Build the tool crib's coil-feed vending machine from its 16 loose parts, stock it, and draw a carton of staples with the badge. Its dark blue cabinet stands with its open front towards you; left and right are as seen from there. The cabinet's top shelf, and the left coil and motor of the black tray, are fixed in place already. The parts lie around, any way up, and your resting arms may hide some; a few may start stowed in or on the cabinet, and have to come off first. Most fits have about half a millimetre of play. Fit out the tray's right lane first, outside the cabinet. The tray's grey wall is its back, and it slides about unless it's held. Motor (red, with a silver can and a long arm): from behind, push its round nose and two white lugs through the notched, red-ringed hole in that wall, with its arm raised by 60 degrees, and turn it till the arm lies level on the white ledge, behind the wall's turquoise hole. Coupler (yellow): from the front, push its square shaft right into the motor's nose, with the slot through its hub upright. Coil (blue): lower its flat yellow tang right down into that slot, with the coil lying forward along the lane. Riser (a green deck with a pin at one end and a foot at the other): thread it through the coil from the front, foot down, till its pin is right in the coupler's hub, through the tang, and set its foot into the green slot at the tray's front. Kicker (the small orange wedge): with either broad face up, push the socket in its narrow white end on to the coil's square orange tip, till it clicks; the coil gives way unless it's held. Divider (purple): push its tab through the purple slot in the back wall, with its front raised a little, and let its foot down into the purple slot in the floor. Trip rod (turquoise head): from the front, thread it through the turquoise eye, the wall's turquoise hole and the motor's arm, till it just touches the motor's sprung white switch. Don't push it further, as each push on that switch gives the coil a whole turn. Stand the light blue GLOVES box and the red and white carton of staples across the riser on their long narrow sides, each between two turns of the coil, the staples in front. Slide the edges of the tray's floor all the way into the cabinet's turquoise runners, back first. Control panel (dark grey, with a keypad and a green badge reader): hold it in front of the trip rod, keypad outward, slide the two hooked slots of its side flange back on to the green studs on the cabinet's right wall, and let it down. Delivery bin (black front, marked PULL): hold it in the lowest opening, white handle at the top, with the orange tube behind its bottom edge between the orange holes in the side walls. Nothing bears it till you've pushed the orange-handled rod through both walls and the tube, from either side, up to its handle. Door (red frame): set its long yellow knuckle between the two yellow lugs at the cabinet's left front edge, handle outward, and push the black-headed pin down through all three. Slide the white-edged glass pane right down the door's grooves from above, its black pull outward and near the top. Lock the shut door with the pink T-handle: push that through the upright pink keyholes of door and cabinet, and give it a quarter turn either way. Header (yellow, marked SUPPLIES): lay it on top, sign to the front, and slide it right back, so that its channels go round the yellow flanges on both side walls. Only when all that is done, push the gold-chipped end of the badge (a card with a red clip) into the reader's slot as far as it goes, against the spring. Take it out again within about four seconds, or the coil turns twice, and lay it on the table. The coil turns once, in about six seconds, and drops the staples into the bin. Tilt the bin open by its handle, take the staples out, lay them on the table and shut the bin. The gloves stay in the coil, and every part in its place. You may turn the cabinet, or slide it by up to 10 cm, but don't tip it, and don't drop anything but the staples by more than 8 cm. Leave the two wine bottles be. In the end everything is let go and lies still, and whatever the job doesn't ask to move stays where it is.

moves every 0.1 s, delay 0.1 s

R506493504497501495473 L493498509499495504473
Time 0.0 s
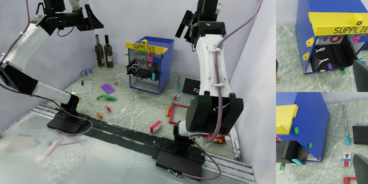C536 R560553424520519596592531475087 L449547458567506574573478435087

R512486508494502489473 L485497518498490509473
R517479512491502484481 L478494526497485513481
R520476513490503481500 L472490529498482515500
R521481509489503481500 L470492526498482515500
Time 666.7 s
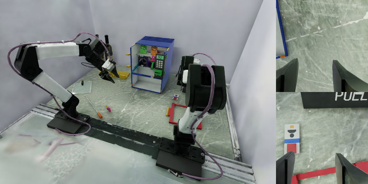C536 R577626442540550577589501454044 L469618440574567489448546428038

R531515514484494508500 L459531487504502523500
R531515516485495508500 L459532486504502523500
R531516517485495508500 L459531487504503523500
R531516518485496508500 L460530488505503523500
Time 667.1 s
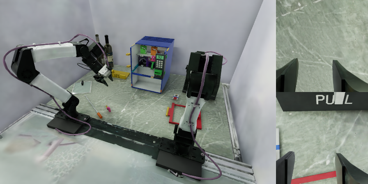C536 R589629446537562570589500454044 L459624438561579494440541431038

R530515522486496508500 L459530489505503523500
R529515523487496508500 L459529490505503523500
R527515524488497508500 L459528491505502523500
R515514515491497507500 L456529493506502525500
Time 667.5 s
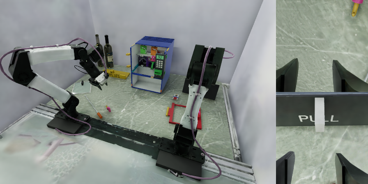C536 R601631454533570563589499454044 L450630437546589499432534435038

R504513505493497506500 L452532494506502528500
R496511498494497505500 L460526495504502523500
R496508499496498504500 L458526498505502524500
R498506501497498503500 L457526500507503525500
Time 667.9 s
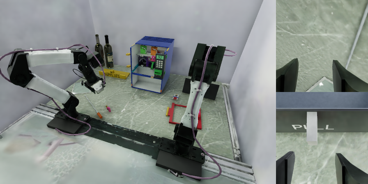C536 R604633457531574560589499455044 L440637436528596505426525437038

R498506502498499503500 L453529501508503527500
R499505502498499503500 L455527502507503527500
R499505501 L460522505506502524500
R499503500 L468517507505503521500
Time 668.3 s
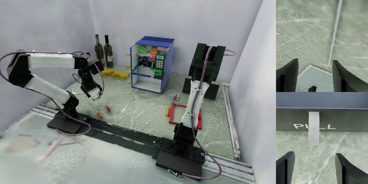C536 R604634457529576559590500456044 L430644437508599512421514440038

L474515508504503518500
L479512509504503515500
L483510509503502512500
L485509507502502511500
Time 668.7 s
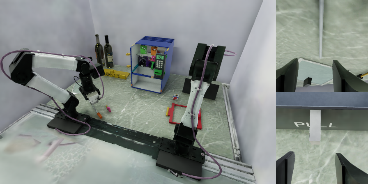C536 R603635457528577558590500457044 L425648439495598517419506442038

L485509506501501510500
L484510505501501510500
L484509505501501510500
L485508503500501510500
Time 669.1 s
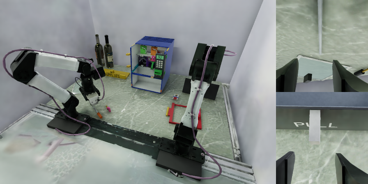C536 R603634457528577558590500457044 L423650441490598520418503442038

L488507501500502508500
L489506499499501507500
L489505498499501506500
L490504498498501506500
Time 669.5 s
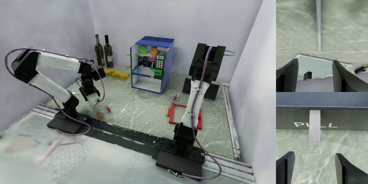C536 R603634457528577558590500457044 L422650443488597521418502443038

L490504497498501506500
L490504497498501505500
L492503497498500504500
L495501497
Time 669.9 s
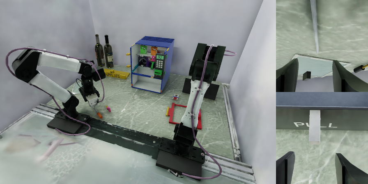C536 R603634457528577558590500457044 L421651443485597521418499443038

L498500498
L499499498
hold
hold
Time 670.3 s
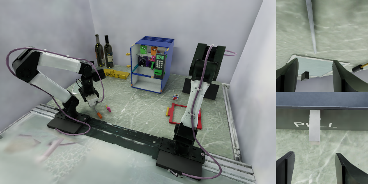C536 R603634457528577558590500457044 L420652442484597520418498443038

hold
hold
hold
L502499501
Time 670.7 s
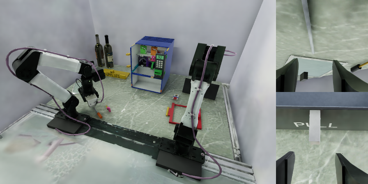C536 R603634457528577558590500457044 L419652442483597519418497443038

L501499501
L501499501
L502499501
L502499501
L502499501
L501499501
L501499501
L502499501
L502499501
R503506506 L502499501
R505512511501501500500
R507516514
R504517510
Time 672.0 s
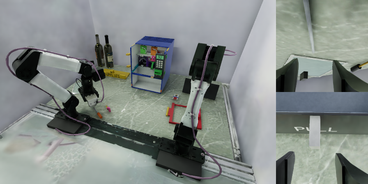C536 R604634459528575559590501456044 L419651442483597520418497443038

R503517508
R503513508
R503512509
R502512506
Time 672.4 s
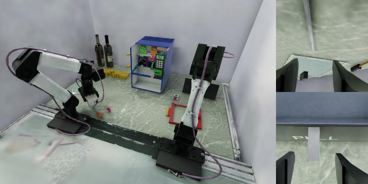C536 R606638461528575560590501456044 L419651442483597520418497443038

R501513505
R501512505
R502513506
R502514506
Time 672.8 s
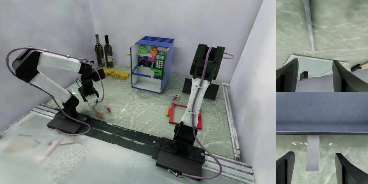C536 R606639463529575560590501456044 L419651442483597520418497443038

R501512504
R500510502
R499508501
R499507501
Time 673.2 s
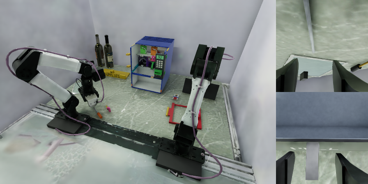C536 R607641464528575560590501456044 L419651442483597520418497443038

R499507500
R499507500
R499507500
R499506500
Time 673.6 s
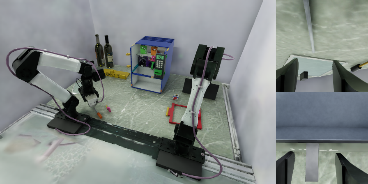C536 R607642464528575559590501456044 L419651442483597520418497443038

R499503500
hold
hold
hold
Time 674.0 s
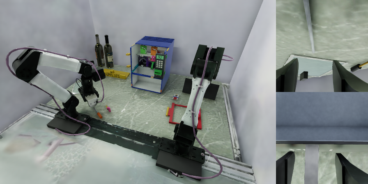C536 R607643464528576559590501456044 L419651442483597520418497443038

R500499499500500500460
R500499499501500500460
R500499500500500500469
R500499500500500500490
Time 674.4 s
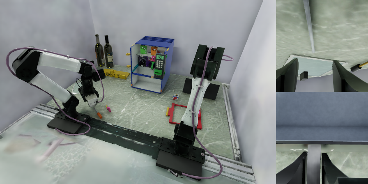C536 R607643464528576559590501456012 L419651442483597520418497443038

R499499500500500500489
R499499499500500500489
R499499500
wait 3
L500509505500500499500
L500515510500500498500
L500520512501500498500
L498518508
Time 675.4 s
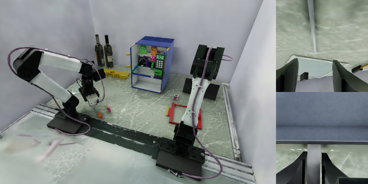C536 R607643464528576559590501456012 L420652444484597520419498441038

L498518505
L499516505500502499500
L497517504
L496516503
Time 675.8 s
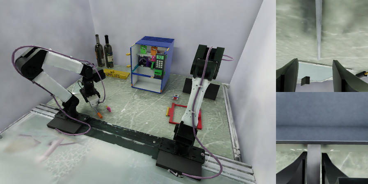C536 R607643464528576559590501456012 L420656446485597521419500441038

L497515501
L496515500
L496516500
L495515499
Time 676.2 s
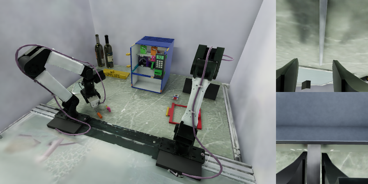C536 R607643464528576559590501456012 L420659448485597521419500441038

L495512499
L496509498
L496507497
L496507496
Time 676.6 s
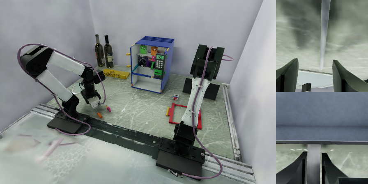C536 R607643464528576559590501456012 L420660448486597521419501441038

L495508495
L495508495
L495506496
L497503498
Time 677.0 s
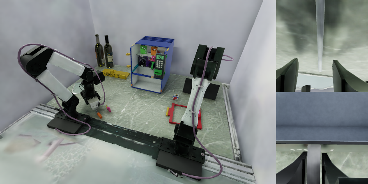C536 R607643464528576559590501456012 L419662448485597520419500442038

hold
hold
hold
hold
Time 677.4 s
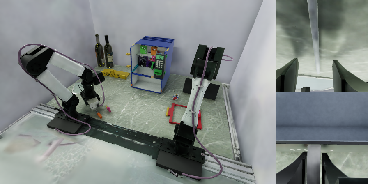C536 R607643464528576559590501456012 L419662447485597520418499442038

L500501500
L500502500
L500503500
L500504499
L500504500
L500504500
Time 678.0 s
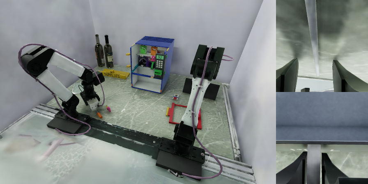C536 R607643464528576559590501456012 L418663447485597520418499442038

L501504500
L500500500
L500500500
hold
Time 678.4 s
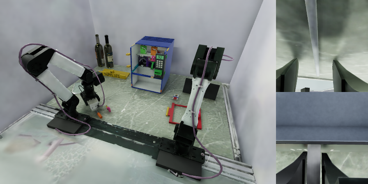C536 R607643464528576559590501455012 L418663448485597521418499442038

L500499499
L501498499
L501498499
L501498499500500500462
L501498499500500500462
L501498499500500500475
L501498499
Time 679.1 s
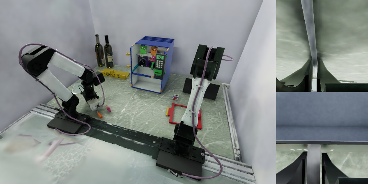C536 R607643464528576559590501455012 L418663448485597521418499443004

L501498500
L501498500
L501498501
hold
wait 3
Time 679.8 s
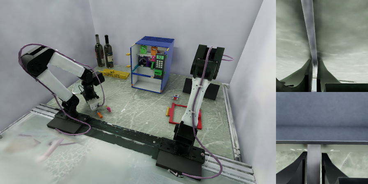C536 R607643464528576559590501455012 L418663447485597520418499442004

L501499501
L501499501
L501499501
L501499501
L501499501
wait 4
R500491500 L500491500
R500483500 L500482500
R500474500 L500475500
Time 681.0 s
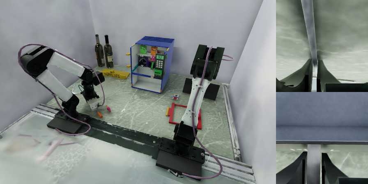C536 R607643464528576558589501455012 L419662448485597521418500442004

R502467502 L499473498
R504470505503499498490 L496484495497500502496
R504476507504499498490 L494494493496500503496
R504485506504499498490 L494501493496500503496
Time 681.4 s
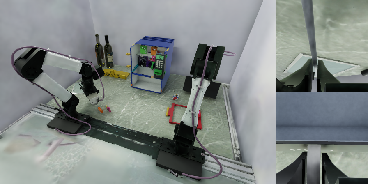C536 R606637462527578556589501455012 L420654449487596523418503442004

R503491506503499498490 L495503495497500502496
R504491507504499498490 L497502497
R504491508504499497490 L498502499
R505491508504499497490 L499502499
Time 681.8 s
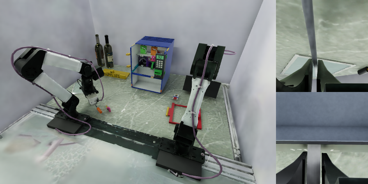C536 R606637462527579556589501455012 L419654448485597521418500442004

R504491508504499497490
R505491508504499497490
R504493506504500498490
R503495504
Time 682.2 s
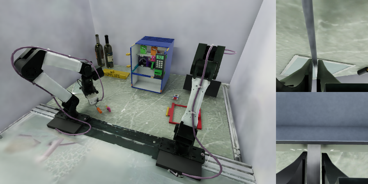C536 R607635463528577557589501455012 L419654448485597521418500442004

R501497502
hold
hold
hold
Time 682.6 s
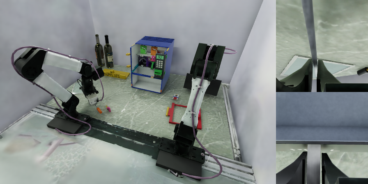C536 R607634464529575559589501455012 L419654448485597520418499443004

R499501499
R499502499
R499502499
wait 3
R500501499
R500502499
R499502499
R499501499
R499502499
R500502499
R491497487 L506497505501496496496
R482492476 L512494509502493492496
R475488466500500500490 L518491513502490489496
R480490473 L518489515504490489496
R476494476 L523484520506488486496
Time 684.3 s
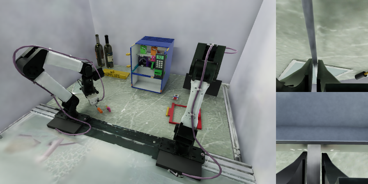C536 R604629457529574561589501455012 L420655447487598517420500440004

R470502475498500501490 L524483522506487485496
R463508468497500502490 L527482524505486483496
R471507475497500502490 L524484521505488485496
R473502477499501501490 L524483521505488485496
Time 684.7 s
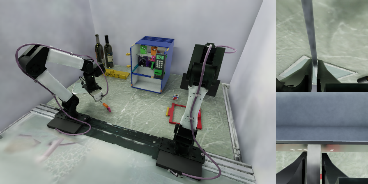C536 R595626450529572563590501457012 L424652451494598518426508433004

R472502476 L525482522505488484496
R464507470497502501490 L528479526505486483496
R471508477497502501490 L525481523505489485496
R471507477497503501490 L526481523505489484496
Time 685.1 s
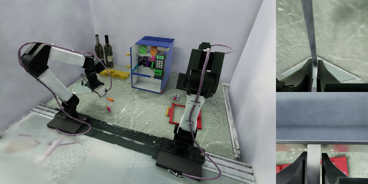C536 R586622443529570565591501458012 L429649455502598519434516427004

R471510475497504501490 L526480524505488483496
R465512470496504501490 L529477528505486481496
R472512475495503502490 L526478526505489484496
R473510477496504501490 L527477526505489483496
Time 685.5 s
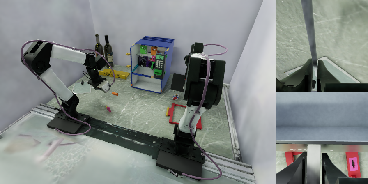C536 R576619437529567568591502459012 L434647459511597521443523421004

R473512477495505501490 L527476527505488482496
R465516473494504500490 L530473530505487480496
R461514472495504500490 L534468535505486477496
R463514473496506499490 L536465538505485475496
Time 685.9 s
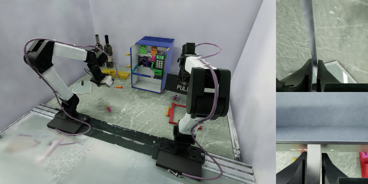C536 R565616432528565571592503461012 L439643463519596523453529417004

R475515478495507499490 L532467534505487478496
R476517479494508498490 L533466534505487477496
R476518480494509497490 L533464534504487476496
R477518481494508496490 L531465533504488478496
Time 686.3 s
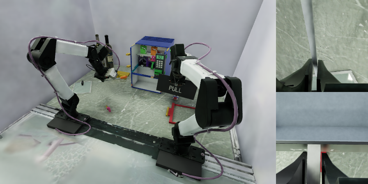C536 R553615427527563573592505462012 L445638470531592526468536412004

R474517482496508496490 L530463534504488477496
R476516484497510495490 L530462533503489477496
R471516484498509494490 L529460534503489477496
R483515489497509494490 L525465529504492481496
